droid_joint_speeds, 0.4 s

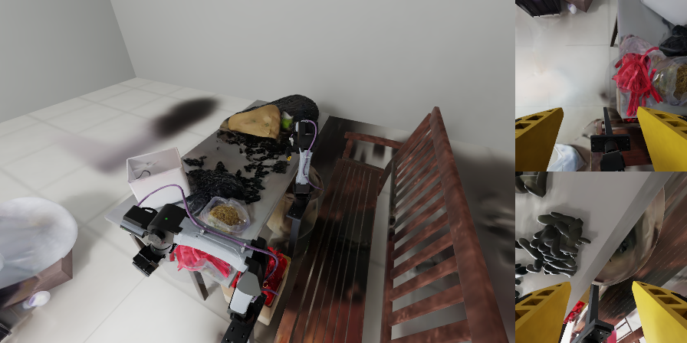R joints -65 101 74 -59 0 -8, 140 -611 93, 3 -7 -100, -84 -55 1, 75. L joints 12 78 97 -84 6 12, 274 351 309, 44 -2 -90, -3 -100 1, 93. Camera -168 540 950, 35 -68 -64, -89 -45 0

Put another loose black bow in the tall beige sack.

[0.64, 0.56, 0.76, -0.13, 0.20, 1.50, 0.18, 0.00, 0.00, 0.00, 0.00, 0.00, 0.00, 0.00]
